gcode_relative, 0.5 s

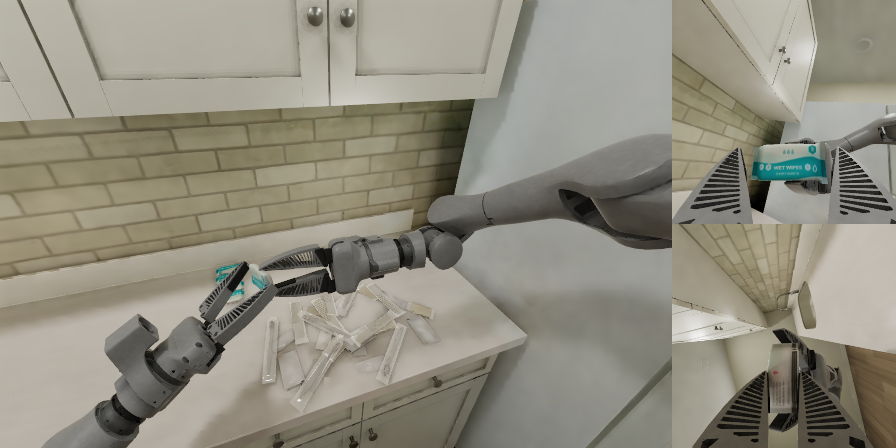R 422 145 322, -27 96 -2, -23 -9 -97, 38. L 418 169 326, 65 -64 41, -76 -61 24, 115. Base. Camera 52 22 651, 86 1 -50, 1 -100 -1

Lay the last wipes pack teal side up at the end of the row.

T1 G91 G1 X-1.9 Y3.5 Z5.5 A0.0 B-0.2 C0.1 S33.1
T2 G91 G1 X3.6 Y-3.3 Z4.7 A-0.1 B-0.2 C0.0 S115.7
